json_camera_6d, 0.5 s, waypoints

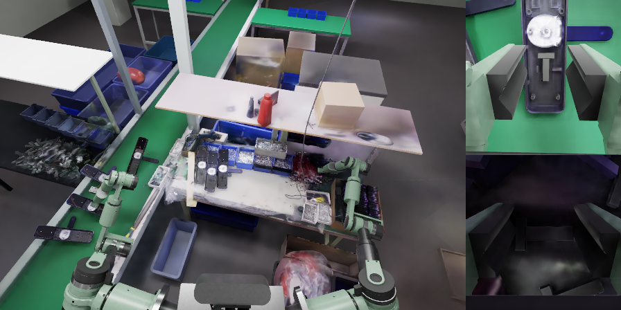R 574 106 1512, 2 21 98, 100 8 -3, 42. L -674 226 1213, -57 41 71, 22 -75 62, 28. Camera 1244, 2 -63 -77
{"right": {"position": [0.574, 0.106, 1.512], "rotation": [0.084, -0.973, 0.213, 0.996, 0.079, -0.033], "gripper": 0.042}, "left": {"position": [-0.674, 0.226, 1.213], "rotation": [-0.788, -0.513, -0.341, 0.224, -0.755, 0.616], "gripper": 0.028}}

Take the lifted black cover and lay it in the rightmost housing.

{"right": {"position": [0.574, 0.099, 1.502], "rotation": [0.084, -0.973, 0.213, 0.996, 0.079, -0.034], "gripper": 0.032}, "left": {"position": [-0.674, 0.229, 1.215], "rotation": [-0.789, -0.516, -0.335, 0.225, -0.749, 0.623], "gripper": 0.030}}
